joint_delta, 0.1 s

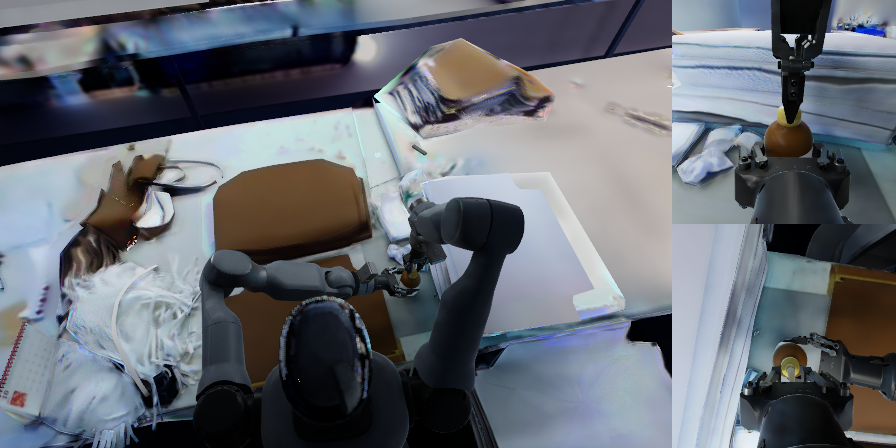R joints -97 -75 27 105 -31 36 10, 423 -293 143, 0 1 -100, -22 98 0, 29. L joints 158 82 -90 -86 -84 -4 -3, 424 -304 71, 16 -87 -47, -98 -18 0, 67. Camera -139 -14 1284, 56 -4 -83, -10 -99 -3

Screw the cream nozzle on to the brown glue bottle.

R494448460499786505393471 L501500499500502494502459
